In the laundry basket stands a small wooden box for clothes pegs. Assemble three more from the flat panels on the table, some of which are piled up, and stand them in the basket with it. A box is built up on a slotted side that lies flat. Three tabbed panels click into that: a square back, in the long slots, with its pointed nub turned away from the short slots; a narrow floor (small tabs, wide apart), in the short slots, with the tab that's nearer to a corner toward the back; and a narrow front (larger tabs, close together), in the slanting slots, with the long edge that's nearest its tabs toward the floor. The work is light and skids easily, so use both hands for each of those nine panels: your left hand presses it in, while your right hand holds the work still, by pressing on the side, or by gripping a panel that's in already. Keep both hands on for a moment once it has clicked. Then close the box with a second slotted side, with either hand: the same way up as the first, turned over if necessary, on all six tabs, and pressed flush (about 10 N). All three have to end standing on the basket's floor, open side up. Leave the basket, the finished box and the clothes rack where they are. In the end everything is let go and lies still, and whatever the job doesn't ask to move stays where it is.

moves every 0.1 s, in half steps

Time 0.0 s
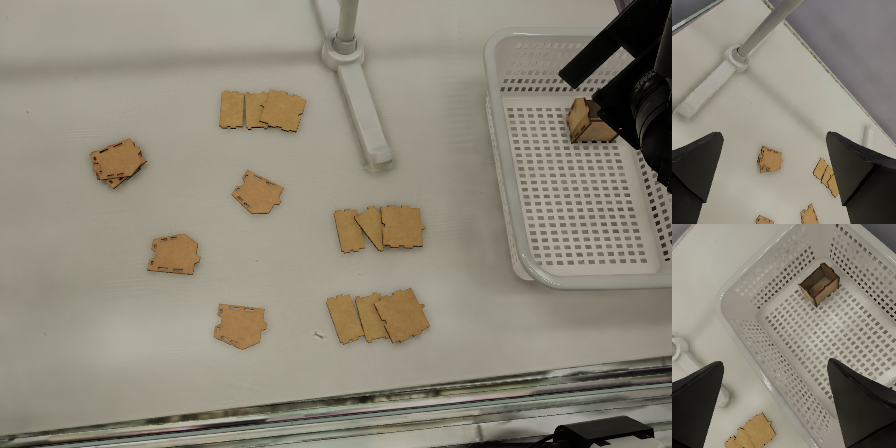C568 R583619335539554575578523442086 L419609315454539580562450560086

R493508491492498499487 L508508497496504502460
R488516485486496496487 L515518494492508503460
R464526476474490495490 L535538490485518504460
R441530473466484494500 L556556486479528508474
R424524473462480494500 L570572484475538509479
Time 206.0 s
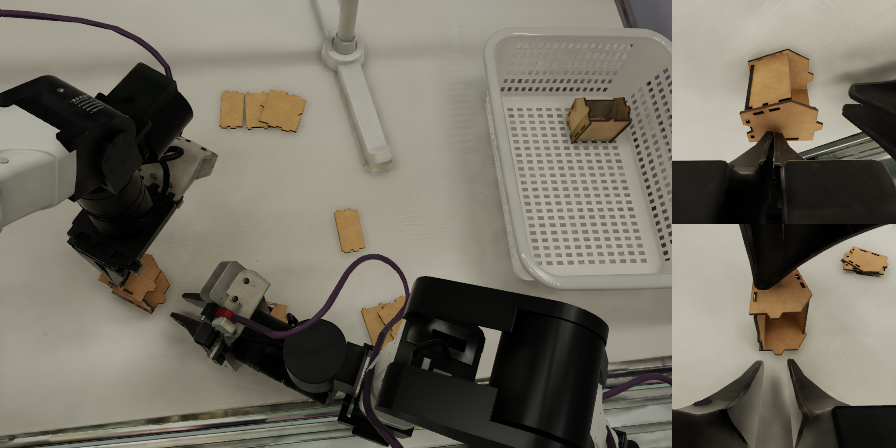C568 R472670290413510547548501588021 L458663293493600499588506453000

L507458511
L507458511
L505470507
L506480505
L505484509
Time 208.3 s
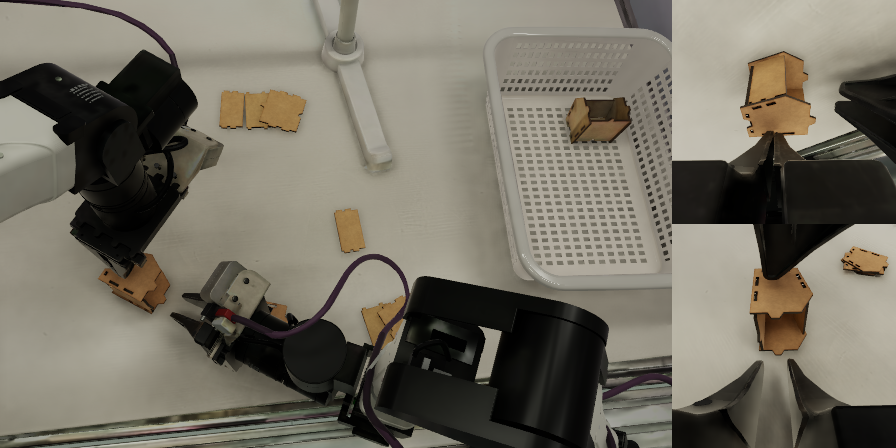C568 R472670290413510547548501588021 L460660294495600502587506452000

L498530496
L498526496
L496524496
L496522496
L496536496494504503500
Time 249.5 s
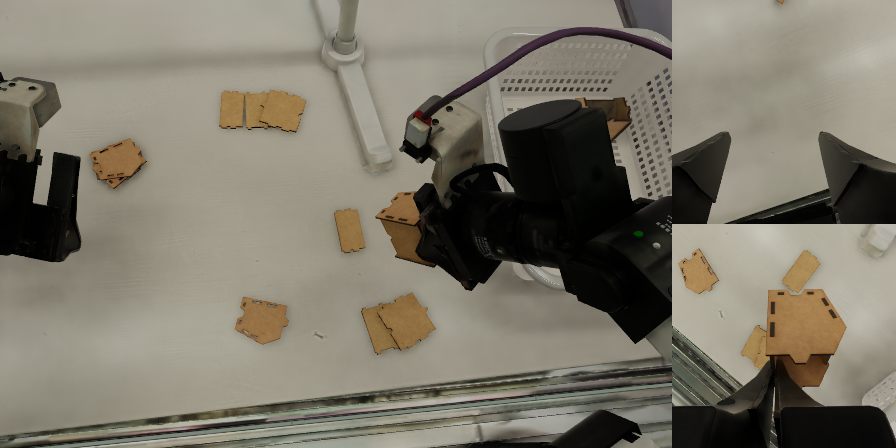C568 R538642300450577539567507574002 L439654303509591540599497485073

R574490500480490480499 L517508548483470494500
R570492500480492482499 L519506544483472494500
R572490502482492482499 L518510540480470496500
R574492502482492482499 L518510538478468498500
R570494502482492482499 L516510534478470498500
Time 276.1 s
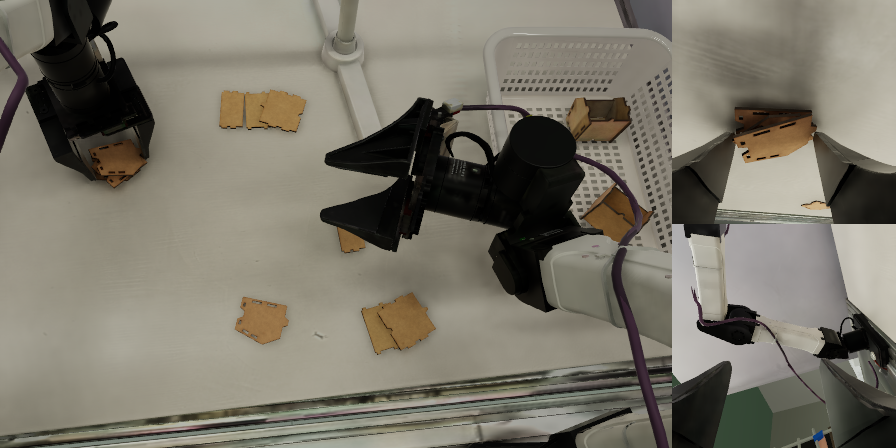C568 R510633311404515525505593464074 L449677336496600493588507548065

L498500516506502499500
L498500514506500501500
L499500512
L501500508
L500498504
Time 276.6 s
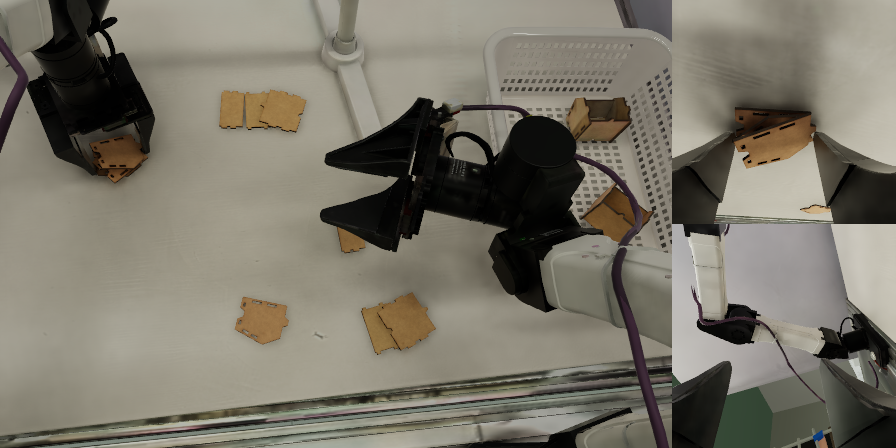C568 R510633311404515525505593464074 L449677339496600496588505547065

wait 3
L500498496
L499496494
L499490494
L499486494498500500500
L499482494
L500478496
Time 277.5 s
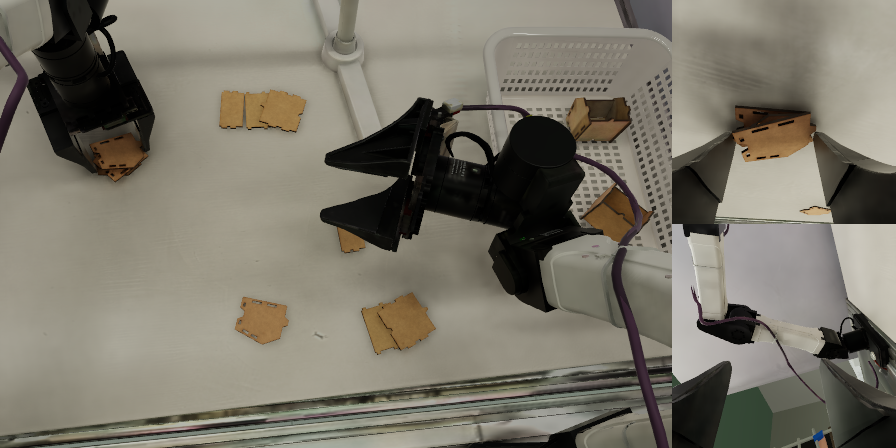C568 R510633311404515525505593464074 L449677339496600497588505547065

L501478494
L501480490
L499486490
L497488492494500499500
L496488498
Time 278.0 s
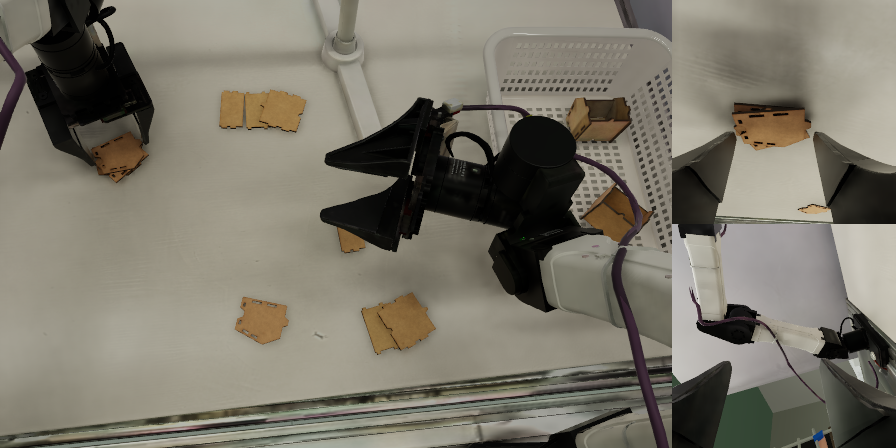C568 R510633311404515525505593464074 L449675341496600499588504547065

L496492502
L496496496494500499500
L497498490492500499500
L498498484492502499500
L498496484492502499500
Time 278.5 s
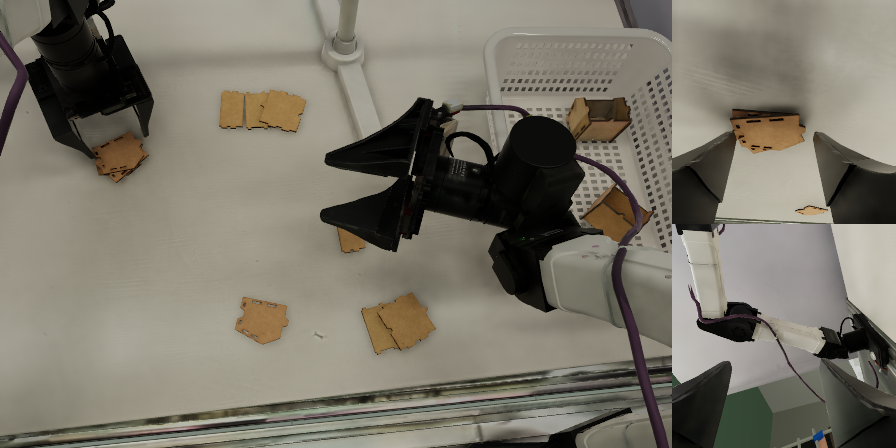C568 R510633311404515525505593464074 L449674343496600499588504548065

L498496486494502499500
L498496486494502499500
L497496488
L499496490
L501498494
L502498496
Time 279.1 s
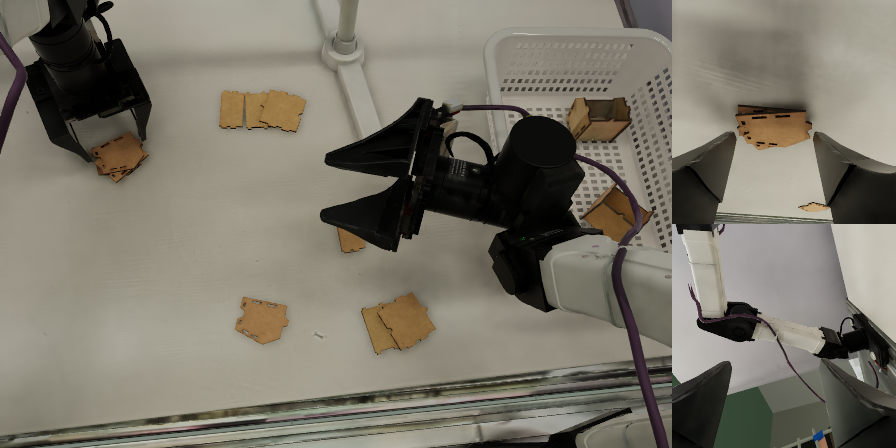C568 R510633311404515525505593464074 L448674342495600497588506547065

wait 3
L502498500500496498500
L504500502500492498500
L504502502500488498500
L506502505500484498500
L506504503500486498500
L504506502500488498500
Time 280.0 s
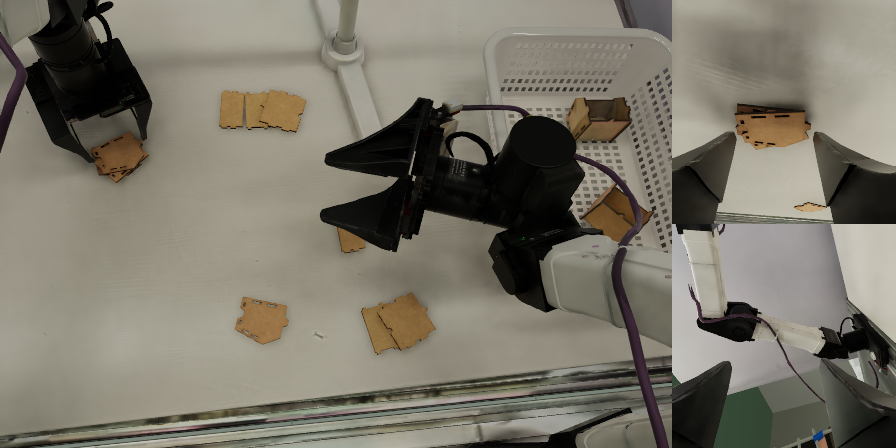C568 R510633311404515525505593464074 L448674342495600497586506550065

L504508502500490498500
L504510500500492498500
L502512500500494498500
L502514500498494498500
L502516500498494498500
L502516498498494498500
L502516498
L502518498
L502518498
L502518498
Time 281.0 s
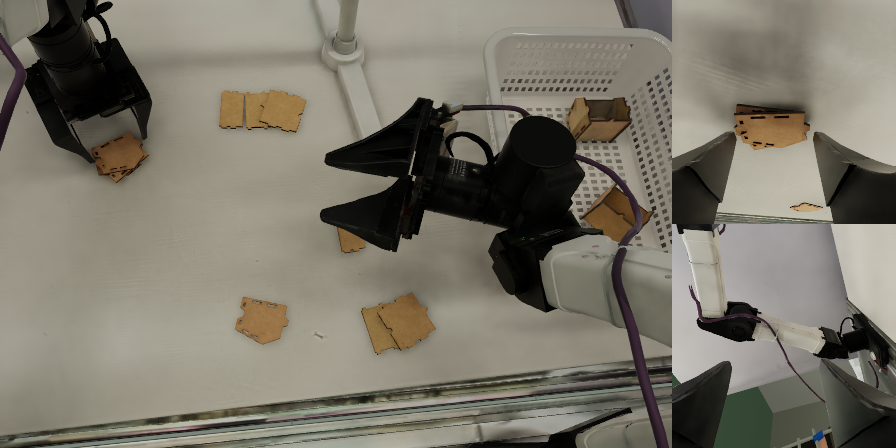C568 R510633311404515525505593464074 L448675342496600496585505552065

L502516498
L502512500
L502508500
hold
hold
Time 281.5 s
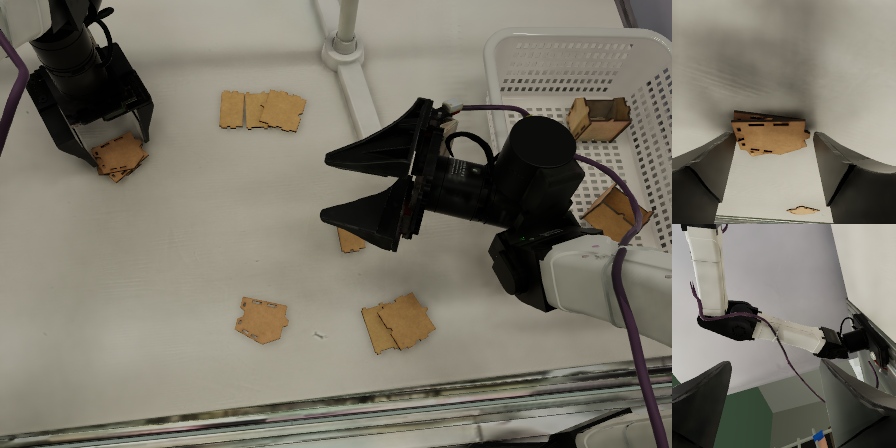C568 R510633311404515525505593464074 L449676342497600496584505554065

hold
hold
L500500500
L498502500
hold
L498504498
L498504498
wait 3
L498502500500502500494
L498502500500502500494
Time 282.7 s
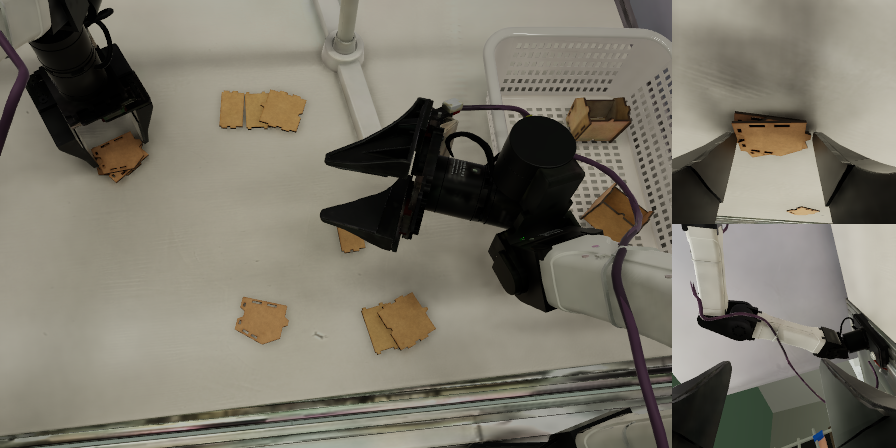C568 R510633311404515525505593464074 L449677342497600496584505554063

L500502500500502500486
L502502500500502500489
L502502500500502500490
L502502502500502500490
L502502500
hold
L502498500
L500496498
L500488496
L498482496498500502490
L498476498
L498468500
L498466502500500500490
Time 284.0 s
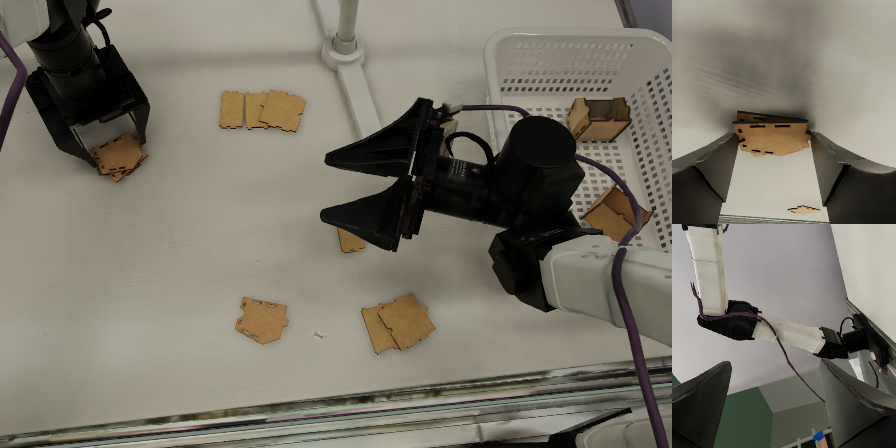C568 R510633311404515525505593464074 L448677341497600495584506554060

L499466506
L500470504
L500472502
L500472502
L500474502
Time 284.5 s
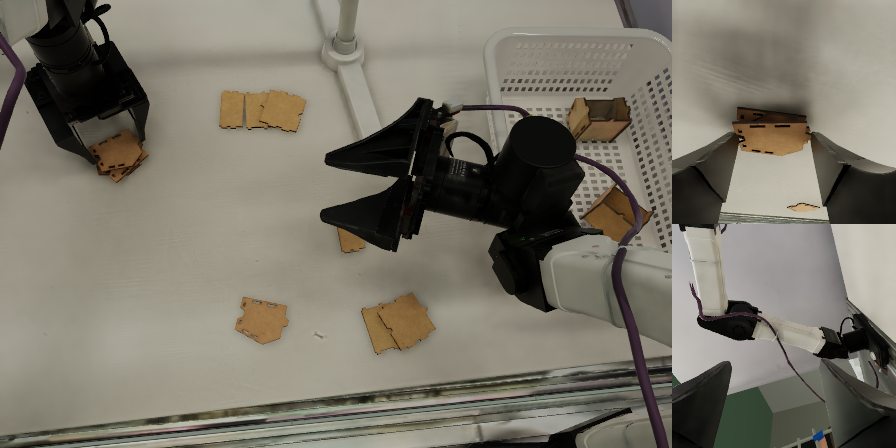C568 R510633311404515525505593464074 L448675342497600495584505554060

L502476502
L500484500
L500490498
L498494498
L500494500
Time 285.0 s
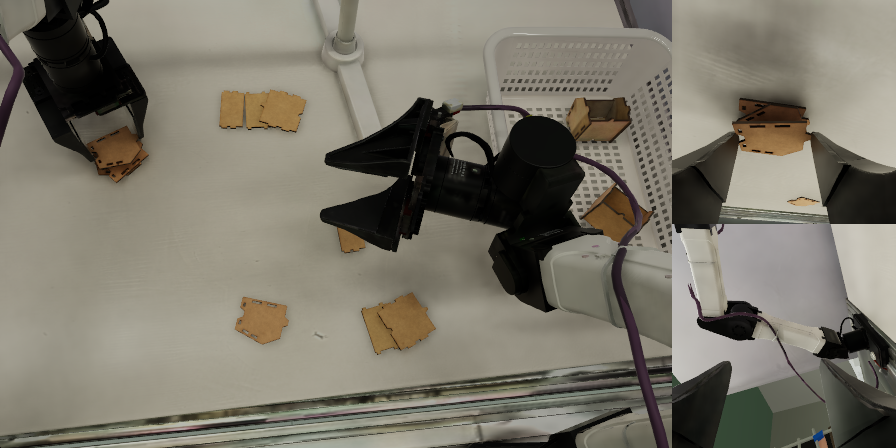C568 R510633311404515525505593464074 L448673342497600494584506554060

L500494504
L502494504
L502494504
L502494504
L500494504
L500496504
L500496504
L500494504
L509492507509502495490
L519488514515504488490
L533480512525508477490
L542478507530512467490
L549476493533518461490
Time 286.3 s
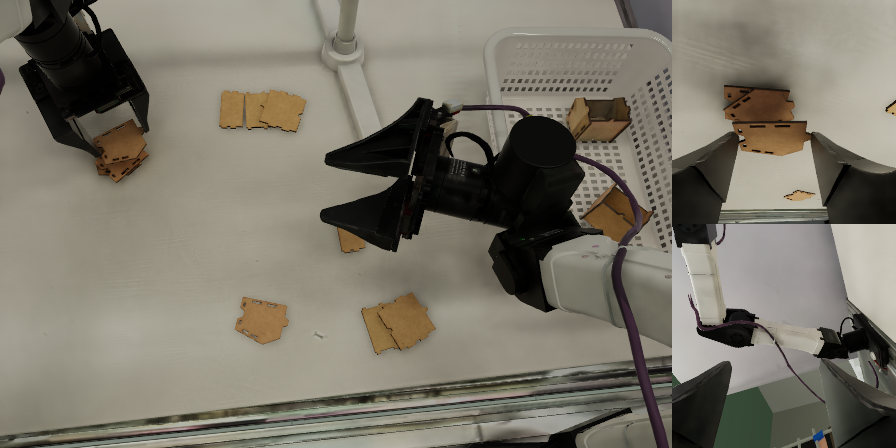C568 R510633311404515525505593464074 L451669342504600502585496552060

L553472492537520458490
L557470490539522456490
L557466490541524456490
L559464495545526457490
L559466495545528457490
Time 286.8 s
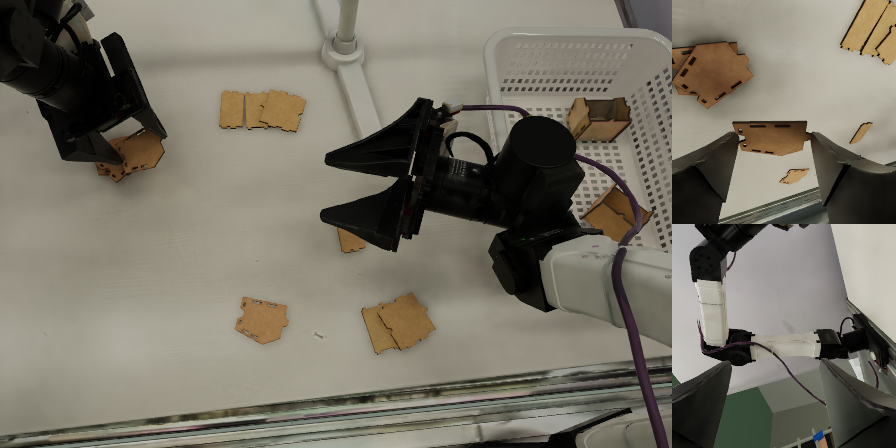C568 R510633311404515525505593464074 L460661335530593522586464537060

L559466495547528459490
L559464495547530459490
L559462493547532461490
L559458491549534461490
L562458489551534461490
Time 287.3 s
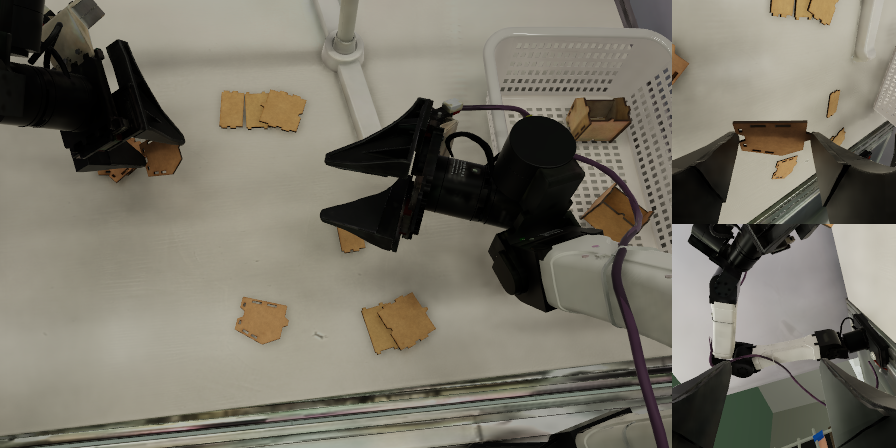C568 R510633311404515525505593464074 L467654330552578536579441513060

L560458487550536463490
L562456485552536466490
L564452483554538466490
L567452479556540468490
L565452475556542470490
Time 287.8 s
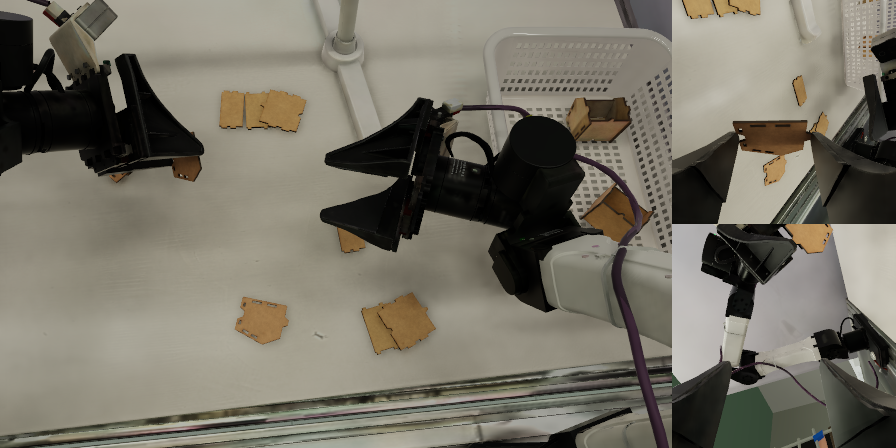C568 R510633311404515525505593464074 L474648326569559543569429487060

L563452475555542472490
L561454473557542472490
L560454468557540474490
L560456466557540474490
L558454464559540476490
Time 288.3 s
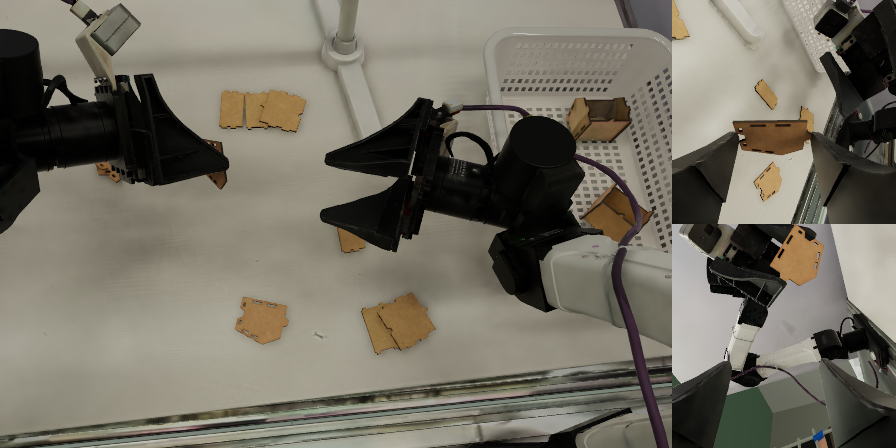C568 R510633311404515525505593464074 L484641320585534540551429452060

L556452464559542478490
L555456462559540480490
L553458460558540482490
L553468458556540484490
L547476459552538488490
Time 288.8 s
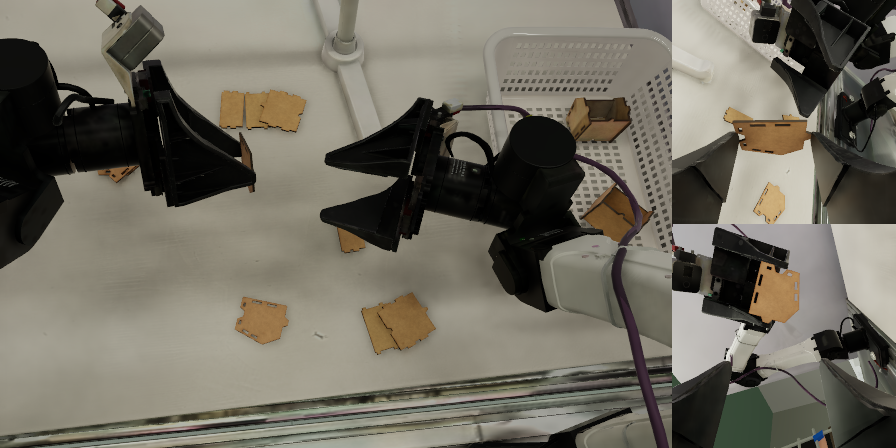C568 R510633311404515525505593464074 L493632315595514528531444423060

L536490468541530491490
L531502471533524494490
L527508477527520495490
L527512477523520496490
L525514479521518496490
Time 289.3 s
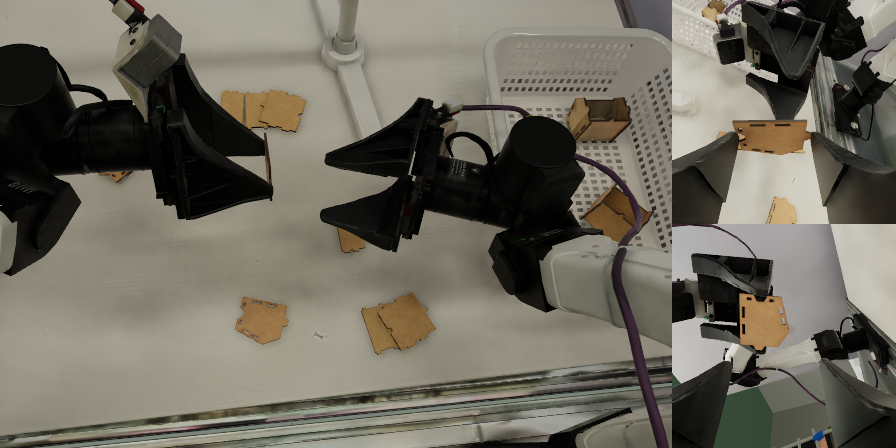C568 R510633311404515525505593464074 L497628311598506518519458411060

L518518484514514498490
L517516488514512498490
L517514488512512499490
L519514488512512499490
L519516490510512499490
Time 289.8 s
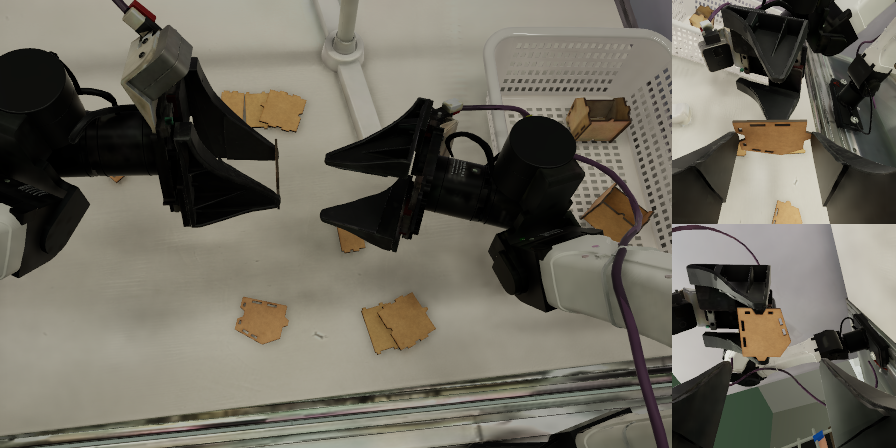C568 R510633311404515525505593464074 L499628309599504513514464408060

L515514494508510499490
L512514499506506499490
L510512501506504499490
L510512501506504499490
L510512501504504498490
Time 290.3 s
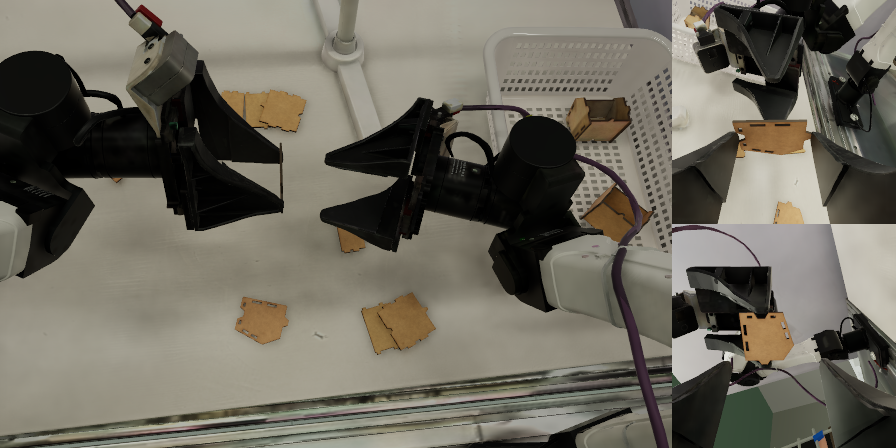C568 R510633311404515525505593464074 L500629309599503511512466407060

L508512501
L504506500
hold
hold
hold
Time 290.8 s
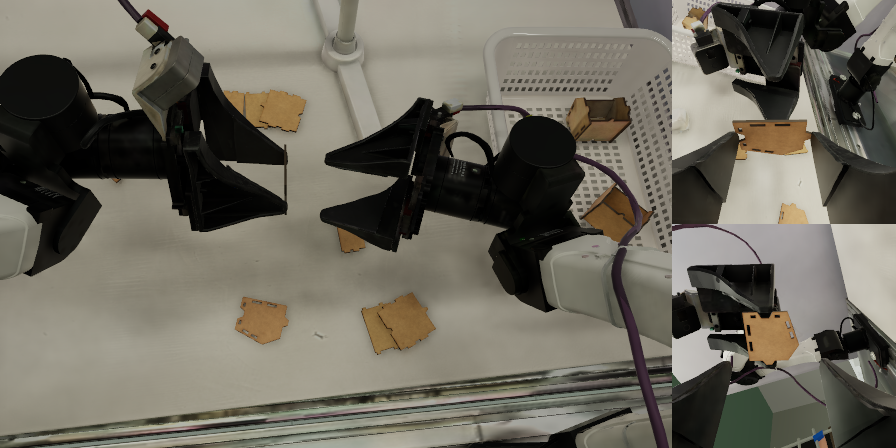C568 R510633311404515525505593464074 L501630309599503510510467406060

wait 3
R498500504
R495500506500504498500
R485500508500506498500
R475498509500508496500
R467496506500508496500
R467492508500506498500
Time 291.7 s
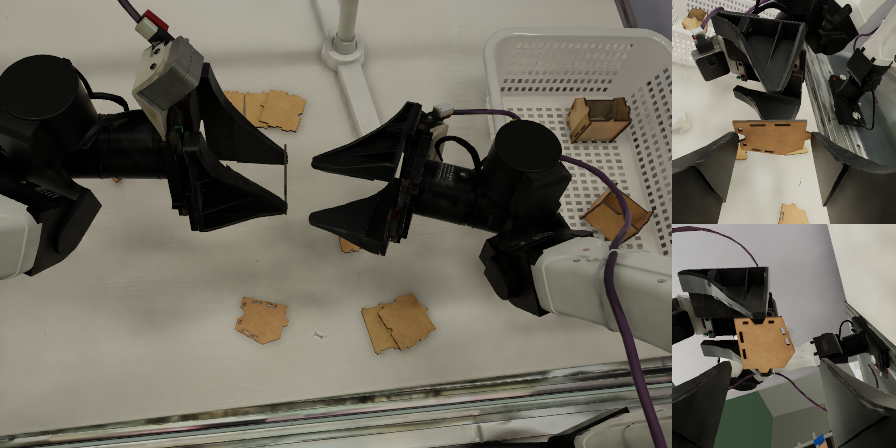C568 R507634310405517526506593463074 L501629309599502510510468406060

R473488511502506498500
R476484513504506500500
R478488514
R479490510502502500500
R481488510
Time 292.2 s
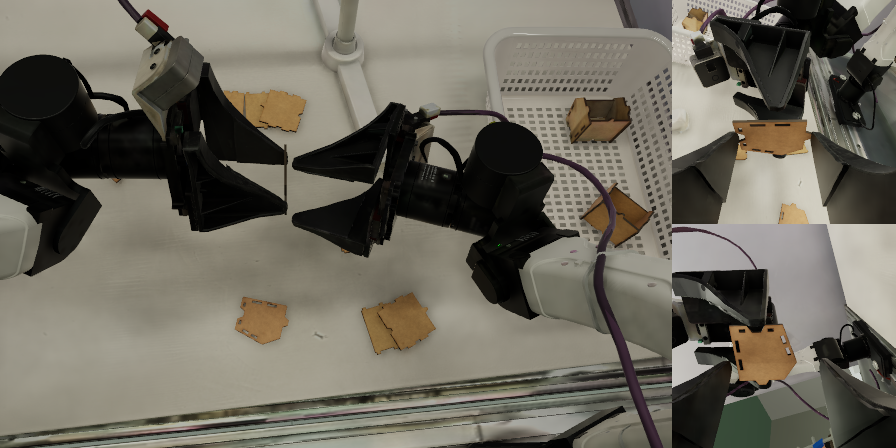C568 R503634310405517527507593463074 L501629309599502510510468406060

R483488510
R485490508
R487492509
R491492509
R495492511502500502490
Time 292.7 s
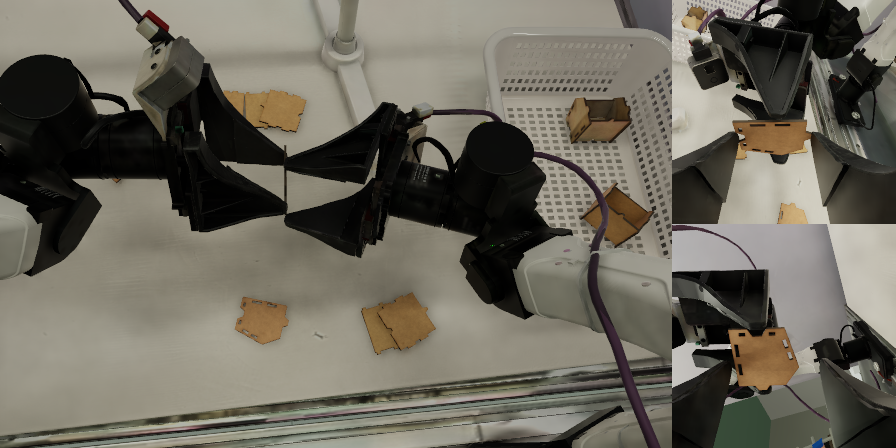C568 R501634309405518527507593463073 L501630309599503510510467406060

R495490511502500502490
R495490511502500502492
R495486509
R497488508
R500494504
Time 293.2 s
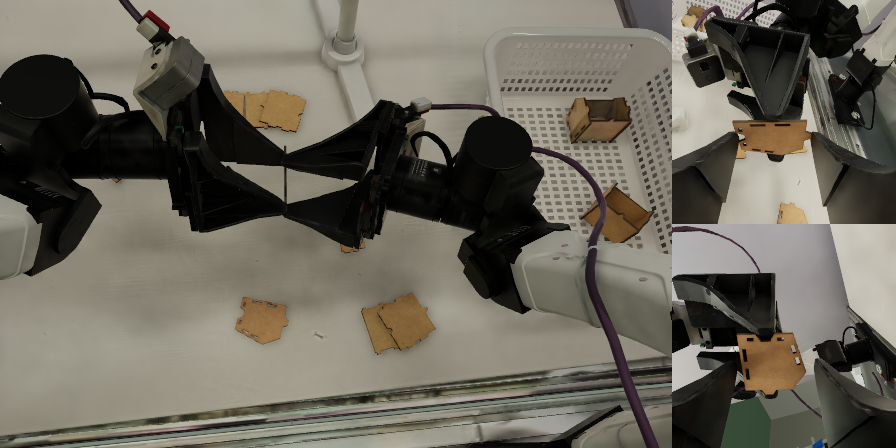C568 R501632311405517527506593464065 L501630309599503510510467406060

R500498502
hold
R500500500500500500493
R500498500500500500493
R500498500500500500492
R500498502
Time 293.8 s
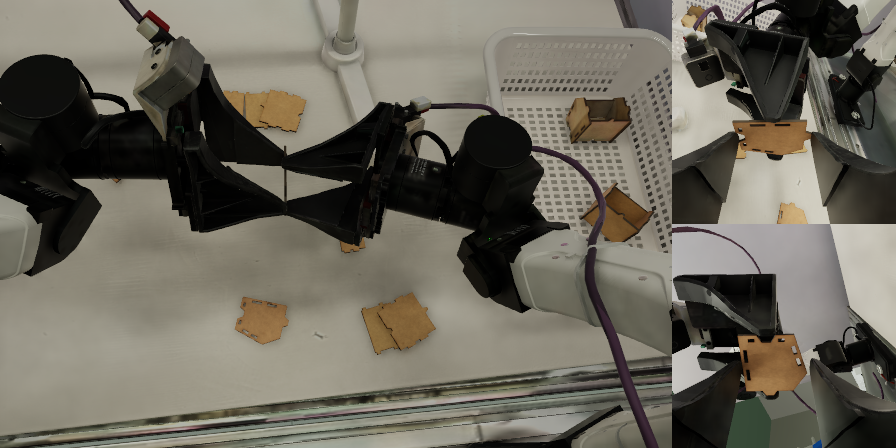C568 R500632311405517527506593464057 L501630309599503510510467406060

R500500500500500500493
R500500500500500500495
R500502500500500500488
R500498500502500500490
R500498500502500500491
